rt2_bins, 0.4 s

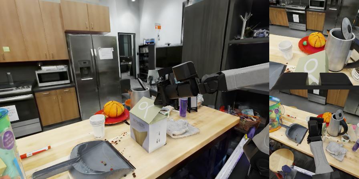R 371 114 217, 95 2 -32, 3 -100 4, 0. Camera 5 548 449, 74 -62 -27, -65 -76 -4

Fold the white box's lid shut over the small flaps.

0 133 117 110 127 147 138 255
